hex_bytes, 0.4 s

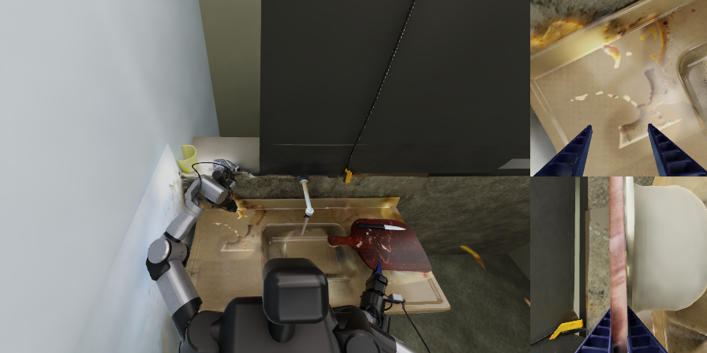R 558 981 367, 56 5 83, -4 100 -3, 13. L -157 883 595, 14 93 35, 93 0 -38, 59. Camera 1216, 2 73 68, 100 -3 0

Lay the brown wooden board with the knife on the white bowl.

80281080380B7FF7FCC278008008008008008006B1
